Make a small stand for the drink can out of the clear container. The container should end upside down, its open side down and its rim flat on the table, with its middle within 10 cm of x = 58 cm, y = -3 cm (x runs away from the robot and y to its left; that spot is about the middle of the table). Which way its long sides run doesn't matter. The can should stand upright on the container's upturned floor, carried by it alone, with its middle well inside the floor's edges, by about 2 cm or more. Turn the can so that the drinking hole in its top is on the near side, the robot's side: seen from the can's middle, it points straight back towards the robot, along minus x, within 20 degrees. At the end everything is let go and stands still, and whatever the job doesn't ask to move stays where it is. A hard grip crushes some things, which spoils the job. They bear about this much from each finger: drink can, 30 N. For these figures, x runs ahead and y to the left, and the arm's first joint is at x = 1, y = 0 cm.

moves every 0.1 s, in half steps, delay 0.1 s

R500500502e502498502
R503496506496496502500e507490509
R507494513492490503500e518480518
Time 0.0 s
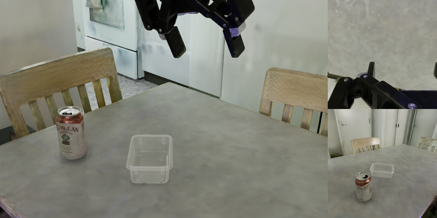C526 R515546373537592511427522565088e401482287

R514488524487482505500e531466533
R519482534483474508500e545450549
R525480549478468514500e562438565
R528480563474462517500e580428583
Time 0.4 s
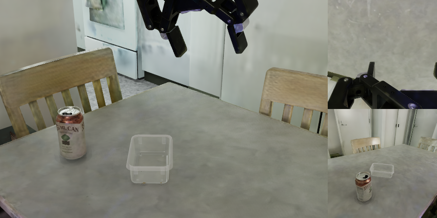C526 R517545376535593509421525556088e405478291

R532484578472454521500e596424598
R535492594469448525500e611422614
R537502608469442531500e626428628
R537514624470436535500e640436641
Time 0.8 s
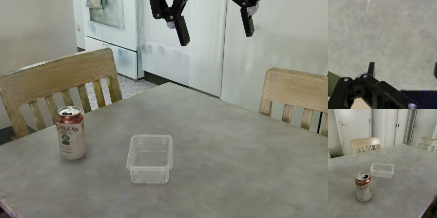C526 R519544385528596504410524536088e414471301

R536526638472430537500e651450650
R535540648476426542500e661466657
R530554658479422546500e668486662
R523568663485420549500e674508665
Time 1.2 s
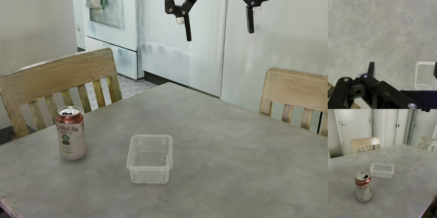C526 R522549403512599498401512501088e432464318

R515582668492418554500e676530663
R505594671498416556500e676554661
R493602670504416559500e673576656
R483608667512416562500e668598648
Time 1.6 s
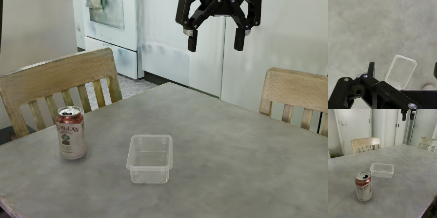C526 R522562425490599493409488461088e454467339

R478612659520420564500e661618637
R475612648525424565500e650634626
R472610638531430566500e639648615
R467606625537436566500e624658601
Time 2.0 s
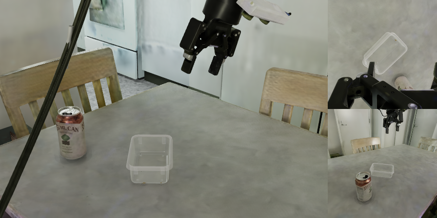C526 R515583448462592490443468425088e476483360

R466600615542442565500e610664588
R467594601546448561500e595666574
R469584589546454557500e580664561
R472574578547462553500e565658549
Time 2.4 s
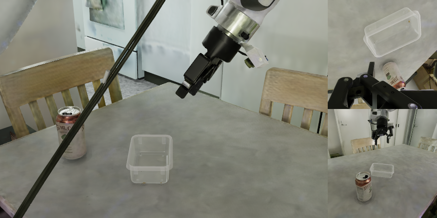C526 R508598460442581492472470409088e488500370

R475564566545468549500e552650540
R480554554544474543500e541636530
R485542545540480538500e530622523
R490530537535486532500e522602516
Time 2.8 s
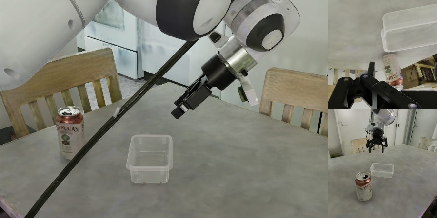C526 R503611468426568495492485401088e496519376

R495518528530490525500e515582512
R498504522522492518500e509560507
R501492514515496514500e506538505
R503484512511498509500
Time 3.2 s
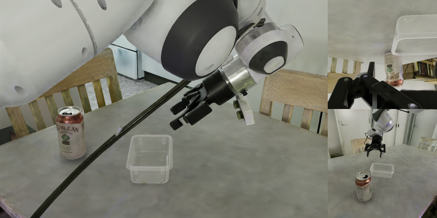C526 R501617471420559499498496400088e498530378

R505480509507498507500
R503480506506498505500
R502482504506498505500
R502484504506498505500
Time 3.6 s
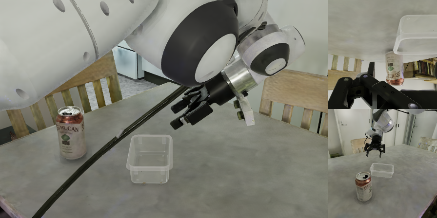C526 R501616471419559500498498400088e498531378

R502488502504498504500
R502494502
hold
hold
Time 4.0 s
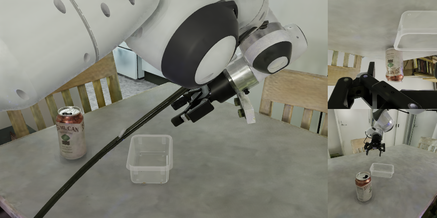C526 R502614472418557500499500400088e498532378

hold
hold
hold
hold
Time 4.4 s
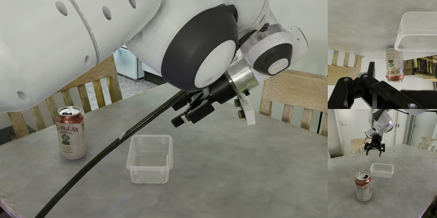C526 R502615472418557500499500400088e498533378

hold
hold
hold
hold
R486514499500500500460
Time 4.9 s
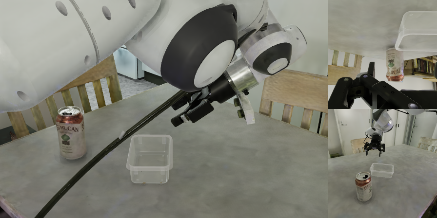C526 R501614472418557500499500400088e498533378

R472530499500500500460
R456548499500500500460
R447560503500502498460
R447562503500502498463
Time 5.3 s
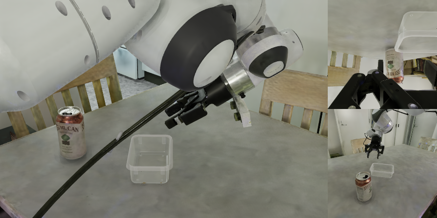C526 R497618472417556499500499400054e498533379

R456552501502504498474
R464542500502504498484
R474534499502504498494
R478528498
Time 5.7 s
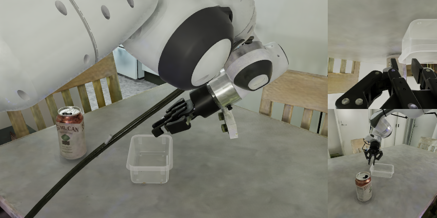C526 R492625472417556499500498400028e497533380

R480522500
R482522500
R482520502
R482522502
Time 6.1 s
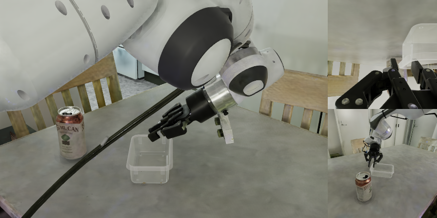C526 R490628472417556499499498400028e497533380

R482520502
R486516501
R490512501
R494510501
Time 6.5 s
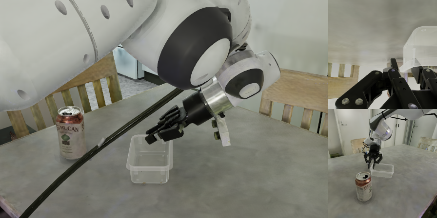C526 R488629472417556499500498400028e497533380

R496508502
R496508502504502496472
R496508502504502496472
R494504499502502496475
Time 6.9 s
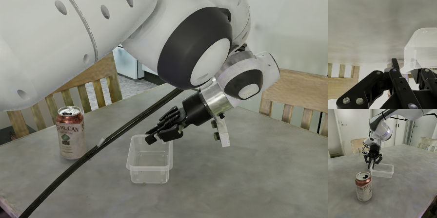C526 R488630473417556500499499400014e497533380

R494498497500500498485
R498494496500500498493
R500496496500500498493
R500498496500500500493
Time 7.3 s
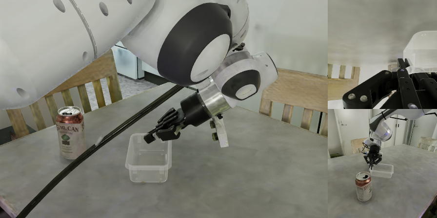C526 R487630473418557501499499400006e496531380

hold
hold
hold
hold
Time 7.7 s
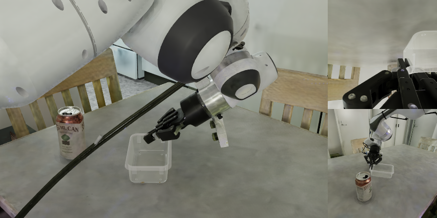C526 R487630472418557501499499400006e497531379

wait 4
R500490500
R500480500
R502464498492506501494
R502448496484512502494
R503442490470520503494
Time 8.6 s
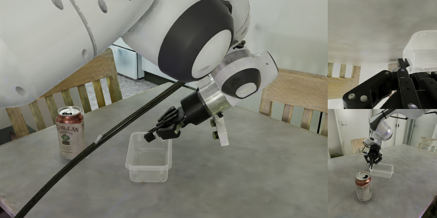C526 R488628473418557502497499400006e497529379

R501440486459526506494
R504448478451530507494
R507458475449532507494
R511470467445534506494
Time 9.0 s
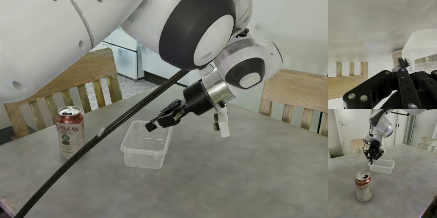C526 R489621473417555503486485402006e497526378

R512476463445534506494
R514478459443534508494
R516478457443534508494
R519480456443534508494
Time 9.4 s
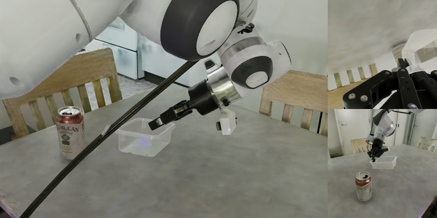C526 R492619468415553504471459413005e497523376

R521480454443534508494
R521480450443534508494
R523480448443532508494
R524480444445532508494
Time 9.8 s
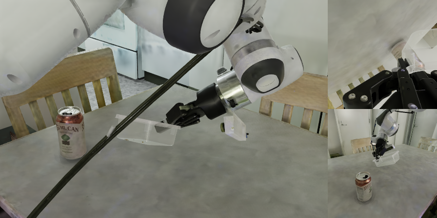C526 R496618462414551505460439432005e498520374

R526482444445532508494
R526482442443532510494
R526482442443532510494
R528484441443532510494
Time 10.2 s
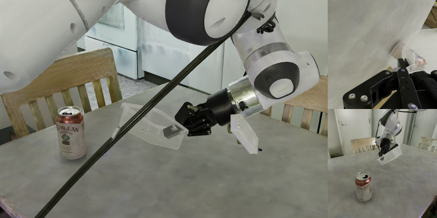C526 R500618456413549506454425452005e500518371

R528484441443532510494
R528486441442530512494
R528486441442530512494
R530486441442530512494
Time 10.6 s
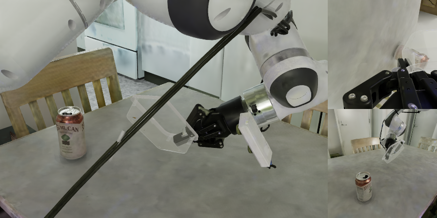C526 R507617446412546508453414482005e501517368

R530488441442530512494
R530488441442530512494
R530488443442530512494
R530490443442530514494
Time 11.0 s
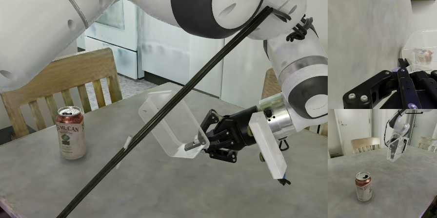C526 R512618438411544510456410507005e503517366

R530490443442528514494
R530492445444528514494
R530494447444528514494
R527496451442528516494
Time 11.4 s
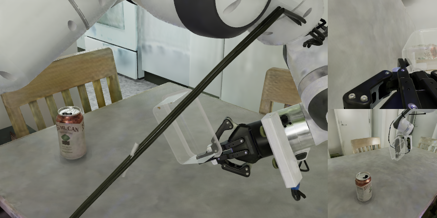C526 R518618428410542512465414537005e505517363

R527500453442528516494
R527502454442526518494
R527506456442526518494
R528510461442526518494
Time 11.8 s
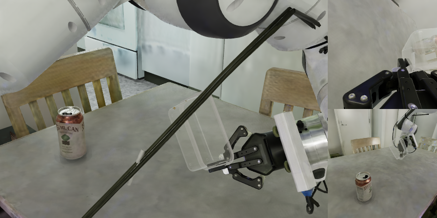C526 R523618419409539514477424561005e506518361

R530512463442526518494
R532512467442524520494
R531512471442524520494
R531514475442522520494
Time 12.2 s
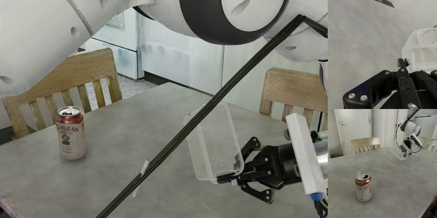C526 R526619413408537517490438578005e508519359

R529516477442522520494
R526518481442520520494
R524518484442520520494
R521520488442520520494
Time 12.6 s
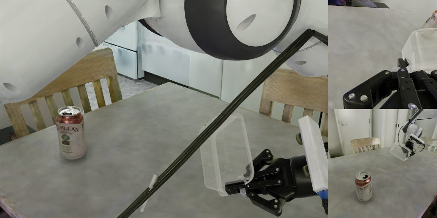C526 R530621407408533520506461592005e510524358

R519522490441520522494
R515524493443520522494
R512526497443518522494
R510520501458512518494
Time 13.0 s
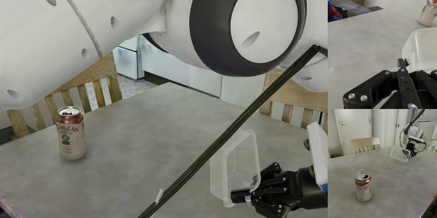C526 R532624405407531522517482597005e512528357

R508520503467506513494
R506520505475504509494
R506520505477502510494
R506518505479502508494
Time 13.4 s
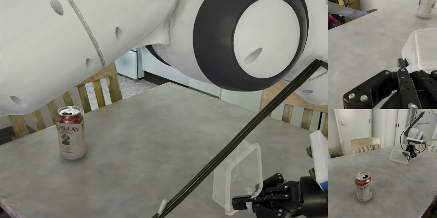C526 R532627405407529524523496597005e512532357

R505520507483500508494
R503520506485498507494
R503514506487498507494
R503510506489498507494
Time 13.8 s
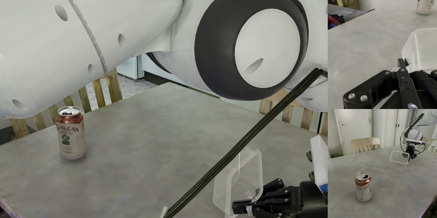C526 R532629405407529523524498597005e513534357

R504506504489498505494
R504506504489498505494
R504506504489498505494
R504506504489498505494
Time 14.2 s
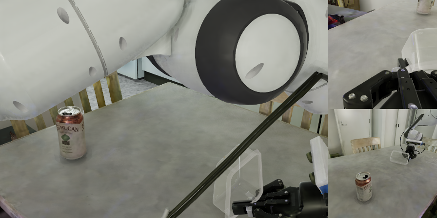C526 R532629405407528523524499597005e513535357

R504506504490498503494
R506506505492498501494
R506508505
R506508503
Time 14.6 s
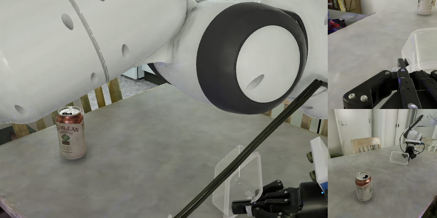C526 R532629405406526521523504597005e513537357

R504508502
R504508502
R502508500
R502508500
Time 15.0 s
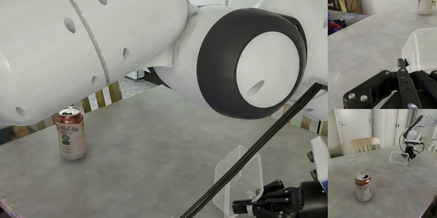C526 R533629405406526521523504597005e513538357

R502508500
R502508500
R508512499501502492540
R514514497501502486540
R527520495500502478540
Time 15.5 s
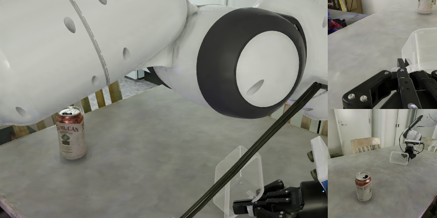C526 R533630405406528521523504597012e513538357

R531514491503500472540
R533510489503498472540
R533504487503496472540
R528500485501494474540
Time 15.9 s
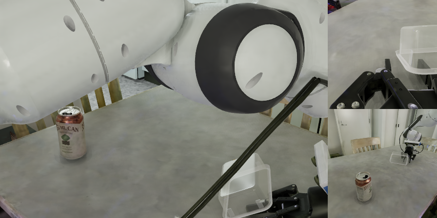C526 R540636405411540522525503597050e513538358

R526502481500494476533
R522498480500494480523
R522496478502496484514
R523492476501496486505
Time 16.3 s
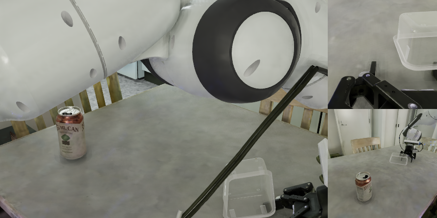C526 R546639405416550521525502597086e512536359

R525490476501496488500
R529490477501494488500
R532490477501494488500
R534490479501494488500
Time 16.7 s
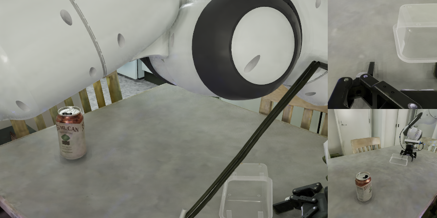C526 R550639403419555520525502597088e512536359

R536488480501496488500
R536476480500496482500
R538462480498496476500
R530426481496496465500
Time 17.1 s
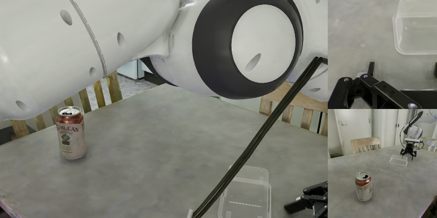C526 R556639401423560519525502597088e512534359

R516388484494494459500
R493352485493494455500
R474328483491494453500
R454364479495494467500
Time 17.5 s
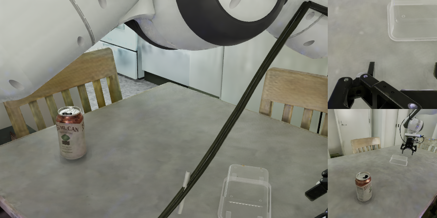C526 R566628402437577515525502597088e507521362

R442366476495496469500
R441374472493498467500
R447388468493498467500
R444392474495498471500
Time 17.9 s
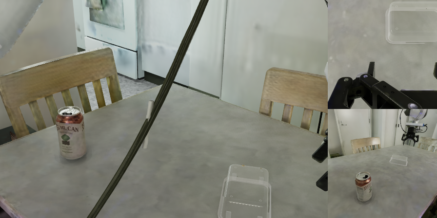C526 R567608402454588511524501597088e494499363

R442426478498498484500
R446460476499498492500
R452488475
R460504474
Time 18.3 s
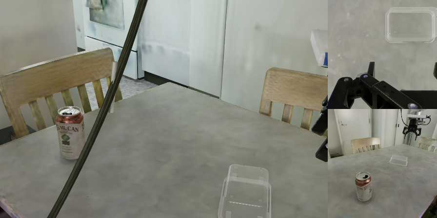C526 R565596402464593509524500597088e484488360

R464506476
R466502480
R465498484
R467498489
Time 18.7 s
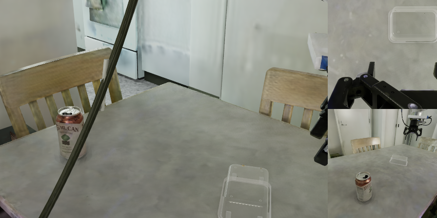C526 R563596400465593508524501597088e483486359

R473502489
R483506492
R492508495
R500508498
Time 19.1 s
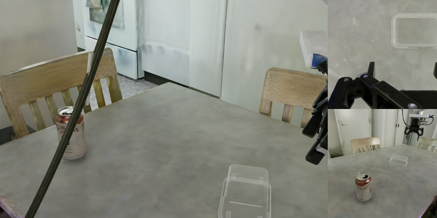C526 R560596399464593508523500597088e481483358

R506506501
R508502501
R508502501
R508502501
R508502501
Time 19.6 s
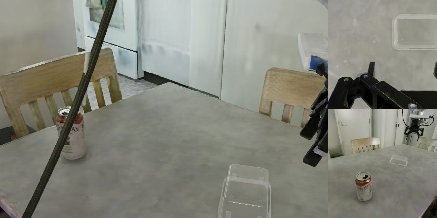C526 R559596399463593508523500597088e481483358

R508502501
R508502503
R506502503
R506502505
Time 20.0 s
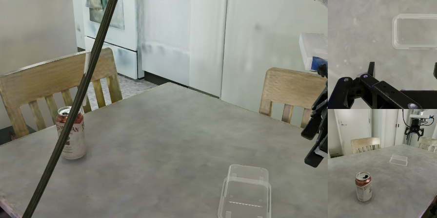C526 R559596399463593509523500597088e481483357

R504502502
hold
hold
hold
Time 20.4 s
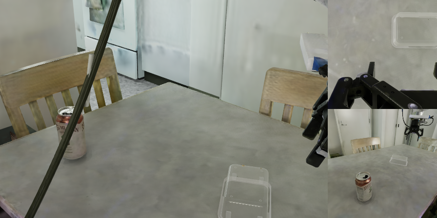C526 R560597399464593508523500597088e481484358

hold
R498496500
R498496500
R479500524500492500500e491498505
R431510585501464494500e470492521
R356520672503424486500e436484540
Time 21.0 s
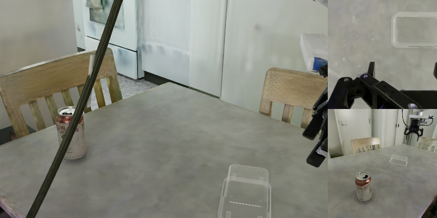C526 R559597401463593508519500598088e480484360

R367518655502432484500e436484536
R294522708505404474500e403472540
R343512635506428481500e424472518
R262510667513396475500e396462511
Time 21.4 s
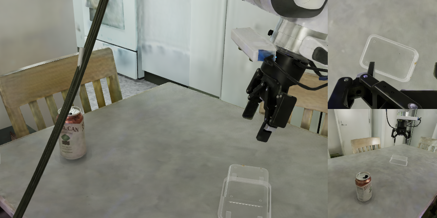C526 R534601432470595494477499597088e471484366

R324500605512422481500e422464498
R231496637519390476500e392456493
R300494586516418482500e419462484
R212490601522390478500e398458477
